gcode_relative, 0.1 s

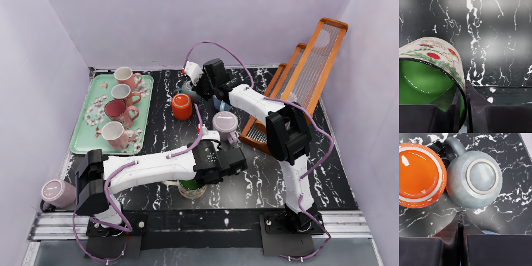R 504 24 120, 55 60 -58, 83 -48 29, 0. L 134 -7 137, 49 0 -87, 1 -100 1, 5. Camera -126 17 852, 51 0 -86, -1 -100 -1

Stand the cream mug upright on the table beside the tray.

T1 G91 G1 X1.5 Y3.1 Z-4.5 A0.3 B-0.8 C-0.1 S0.0
T2 G91 G1 X1.2 Y-4.6 Z-4.8 A-1.8 B0.0 C-0.3 S0.0
